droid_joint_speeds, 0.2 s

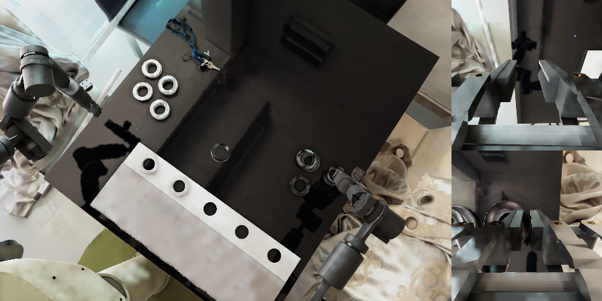R joints -30 77 76 -37 21 74 -5, 701 -382 41, 36 2 -93, 4 -100 0, 9. L joints -125 -80 110 -111 -35 138 -39, 403 403 113, -4 -4 -100, 0 -100 4, 29. Camera 365 -145 1202, 16 11 -98, 58 -82 0

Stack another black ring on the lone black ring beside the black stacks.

[-0.01, 0.00, -0.03, -0.03, 0.02, 0.01, 0.02, 0.91, 0.00, 0.00, 0.00, 0.00, 0.00, 0.00, 0.00, 0.61]
